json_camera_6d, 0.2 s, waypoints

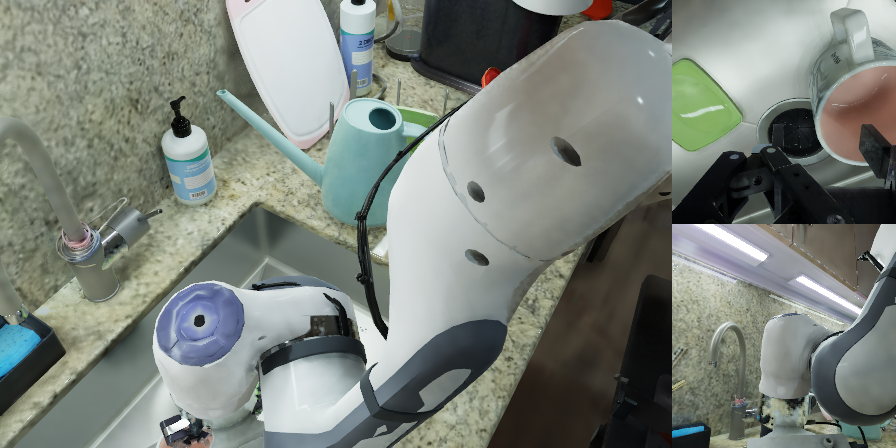R -135 253 772, -9 52 85, -89 35 -30, 58. Camera 871, 0 -67 -74
{"arm": {"position": [-0.135, 0.253, 0.772], "rotation": [0.453, 0.781, -0.430, -0.887, 0.349, -0.301], "gripper": 0.058}}

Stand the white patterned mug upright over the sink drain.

{"arm": {"position": [-0.137, 0.253, 0.774], "rotation": [0.450, 0.785, -0.426, -0.888, 0.346, -0.303], "gripper": 0.058}}
